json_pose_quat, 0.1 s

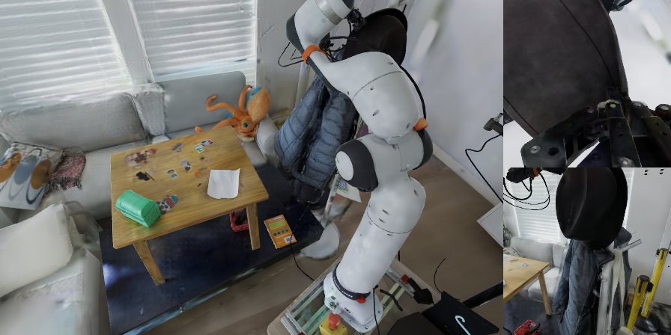R 466 -380 1094, -8 -85 -52, 85 -33 41, 5. Camera -38 477 1400, 53 -41 -74, -62 -79 0
{"arm": {"position": [0.466, -0.380, 1.094], "rotation": [0.408, 0.769, 0.411, -0.271], "gripper": 0.005}}

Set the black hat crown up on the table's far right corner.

{"arm": {"position": [0.459, -0.375, 1.106], "rotation": [0.408, 0.769, 0.409, -0.273], "gripper": 0.000}}
